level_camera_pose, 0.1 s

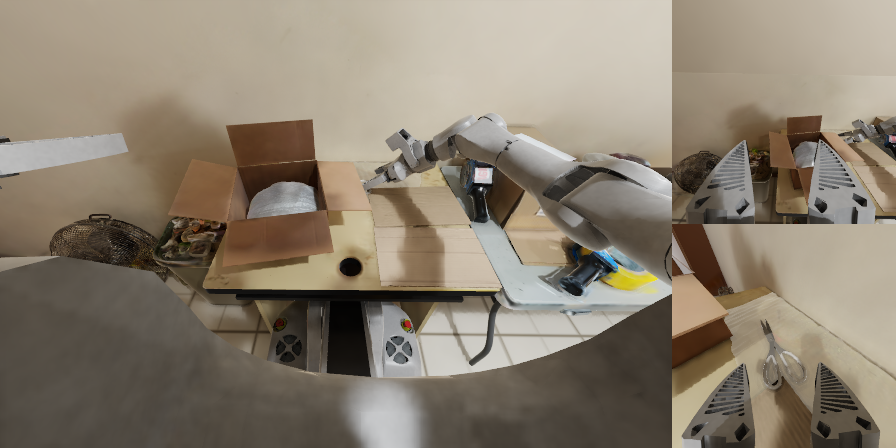R 114 504 714, -60 68 42, 57 0 82, 119. L -311 134 258, -1 35 94, 100 -2 1, 119. Base. Head 0 45. Camera 550, 0 71 70, 100 0 0
R529626429440568542557500582119 L422534314499535594600498501119 B500500500 E500500

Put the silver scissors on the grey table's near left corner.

R529627429440568542557500582112
